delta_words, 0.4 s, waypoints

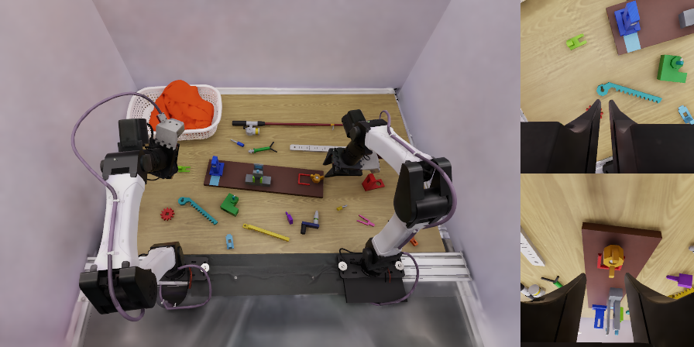R 240 853 497, -13 99 6, 0 6 -100, 42. L -250 726 430, 25 76 60, 92 0 -38, 10. Camera 938, 0 87 49, 100 -1 0

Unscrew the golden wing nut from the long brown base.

R left 7 down 23 near 8 tipnear 4 cw 5 open 1 L right 0 open 1
